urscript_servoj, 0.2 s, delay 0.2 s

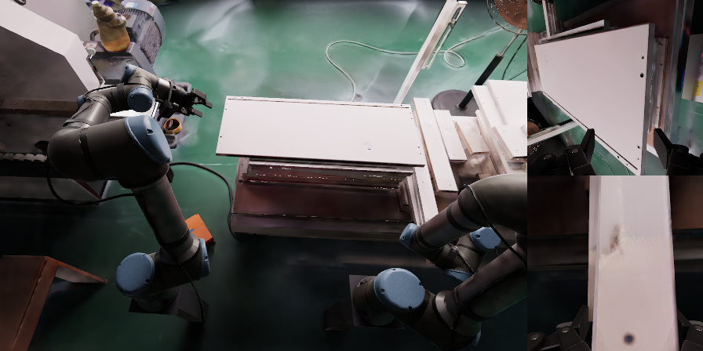R joints -124 -111 -154 8 99 -32, 241 -638 86, 30 0 -95, -2 -100 0, 82. L joints -69 -112 -94 -76 43 -157, 654 275 339, 12 -73 -68, 1 68 -73, 69. Camera -172 -10 1219, 52 3 -86, 6 -100 -1
servoj([-2.1572, -1.9326, -2.6819, 0.1353, 1.7355, -0.5546]) # right
rq_move(16) # right
servoj([-1.1961, -1.9542, -1.6359, -1.3191, 0.7439, -2.7319]) # left
rq_move(54) # left

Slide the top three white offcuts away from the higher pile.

servoj([-2.2783, -1.9109, -2.7575, 0.1715, 1.7636, -0.6731]) # right
rq_move(134) # right
rq_move(55) # left
